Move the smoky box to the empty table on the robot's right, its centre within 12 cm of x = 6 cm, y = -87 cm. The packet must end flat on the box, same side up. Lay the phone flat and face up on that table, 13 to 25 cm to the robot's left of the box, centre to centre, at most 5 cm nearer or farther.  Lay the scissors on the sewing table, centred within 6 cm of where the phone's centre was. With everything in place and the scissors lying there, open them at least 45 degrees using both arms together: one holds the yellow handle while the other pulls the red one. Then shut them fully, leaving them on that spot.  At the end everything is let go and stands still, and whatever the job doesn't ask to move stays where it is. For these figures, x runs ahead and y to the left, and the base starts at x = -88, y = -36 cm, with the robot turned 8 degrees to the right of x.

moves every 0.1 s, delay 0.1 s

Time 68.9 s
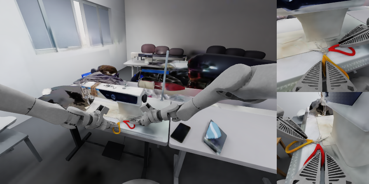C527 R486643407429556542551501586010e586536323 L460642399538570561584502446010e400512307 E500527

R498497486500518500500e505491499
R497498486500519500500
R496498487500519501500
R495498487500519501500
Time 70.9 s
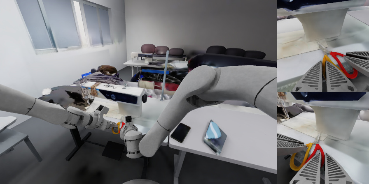C527 R480643395482556581598501521010e558539326 L460642399537570561584502446010e400512307 E500527

R498498499
R498498499
R498498499
R498498499
R498498499
R498498499
R498498499
R498498499
R498498499
R498498499500499500514 L500501500500500500514
R498498499500499500512 L500501500500500500511
R499498500501500500508 L500500500500500500507
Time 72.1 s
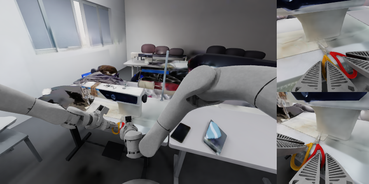C527 R480643395482556580598501522013e558539326 L460642399538570561584502446014e400512307 E500527

R501498501
hold
hold
R501490500 L499491501
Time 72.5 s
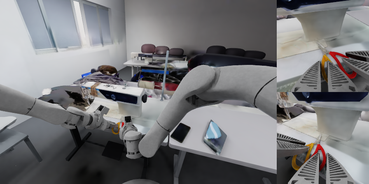C527 R479642395481556581597501522020e558538326 L461642399538570561584502446020e400512306 E500527

R501481500 L499481501
R501473494500500500510 L494474495500500500510
R503470488500500500510e491461502 L490471489500500500510
R503473487500500501512e486461501 L490473489500500500511
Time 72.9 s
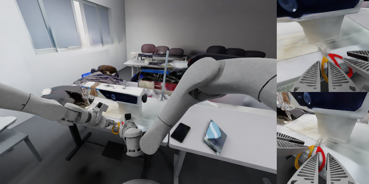C527 R480636392482557580598500522026e558532327 L460635397538570560584501446026e397508303 E500527

R500475489501499500508 L492475493501500500507e480494473
R500486494501500500505 L495485497e486501482
R501495499 L497495499
hold
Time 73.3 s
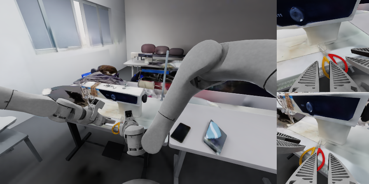C527 R481629389481556581597501523035e555523327 L457629394538570561584502446034e391505295 E500527

hold
hold
hold
hold
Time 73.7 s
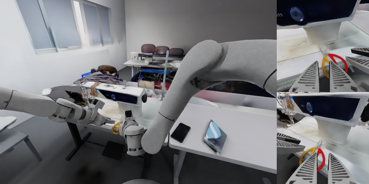C527 R480629389481556581597501523035e555523327 L457628394538570561584502446034e391506295 E500527

hold
hold
hold
hold
